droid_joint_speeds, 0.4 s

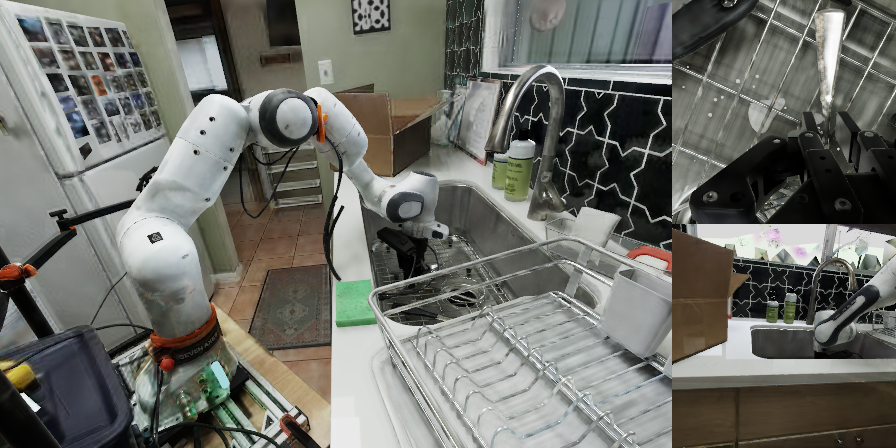R joints -7 43 -7 -101 9 135 -1, 590 -142 49, -16 6 -99, 33 94 0, 21. Camera -113 -626 683, 60 67 -44, 70 -70 -11

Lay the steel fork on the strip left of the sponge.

[0.00, 0.00, 0.00, 0.01, 0.00, -0.01, -0.01, 1.00]
